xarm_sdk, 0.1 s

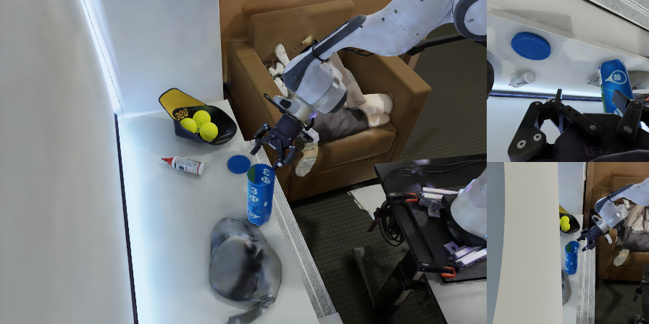R 600 -224 105, 65 42 -63, -52 86 3, 88. Camera 748 521 973, -8 -65 -75, -99 12 0
arm.set_servo_cartesian([600.0, -224.0, 104.7, 177.0, 50.6, -151.2])
arm.set_gripper_position(850)

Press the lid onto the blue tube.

arm.set_servo_cartesian([619.3, -275.6, 82.6, 177.9, 41.4, -157.6])
